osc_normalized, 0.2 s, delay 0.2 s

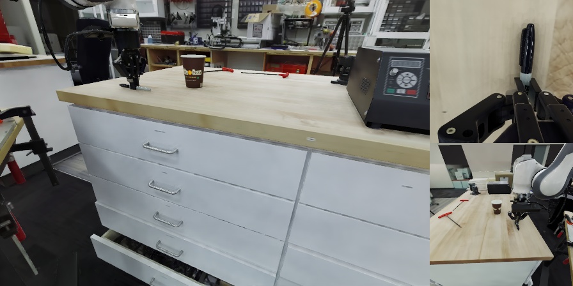R 452 190 15, 0 0 -100, 81 58 0, 11. Camera 321 -570 164, 46 76 -45, 86 -51 2

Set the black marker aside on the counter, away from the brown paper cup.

[0.000, 0.002, 0.003, 0.000, 0.000, 0.000, -0.14]
